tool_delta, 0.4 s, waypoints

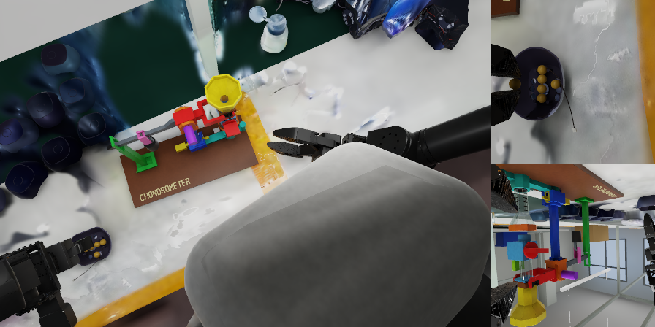R 55 732 210, -98 -8 18, 8 -100 2, 84. L -392 803 -33, -7 98 18, -93 0 -36, 14. Camera 873, 0 98 20, 100 0 0

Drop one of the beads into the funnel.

R500500500500500500499 L412395433523484519486
